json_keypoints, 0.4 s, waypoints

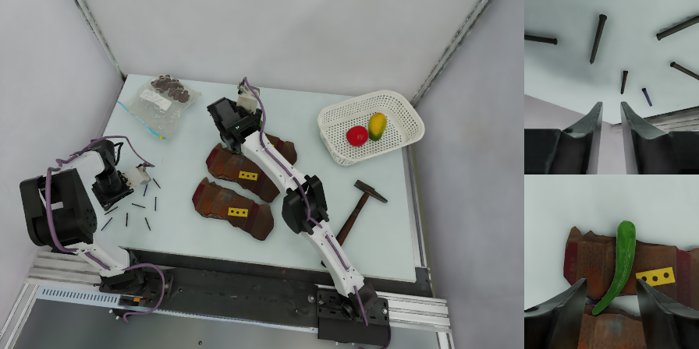R 509 56 131, 81 -14 -57, -20 -98 -5, 52. L 222 467 36, -6 18 -98, -72 -69 -8, 19. Camera -91 -43 955, 46 3 -89, 10 -99 2
{"right": {"points": [411.6, 73.0, 199.3, 516.4, 91.7, 133.1, 502.0, 21.0, 129.8]}, "left": {"points": [229.7, 446.1, 153.7, 208.1, 453.9, 34.3, 236.4, 480.9, 37.4]}}

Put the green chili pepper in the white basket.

{"right": {"points": [412.9, 76.3, 167.1, 516.6, 87.3, 97.7, 499.7, 17.3, 98.7]}, "left": {"points": [229.4, 446.0, 153.8, 208.3, 454.1, 34.4, 235.9, 480.5, 37.5]}}
